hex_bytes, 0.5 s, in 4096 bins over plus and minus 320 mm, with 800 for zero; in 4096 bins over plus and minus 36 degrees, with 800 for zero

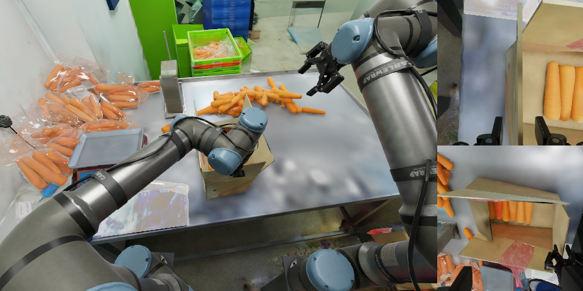R 269 375 570, -45 87 18, 12 26 -96, 88. L 43 671 441, -17 98 14, -20 -17 96, 36. Camera 935, -1 77 64, 100 1 0

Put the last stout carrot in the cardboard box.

8008008008008008000098217FC73F8008008003A1
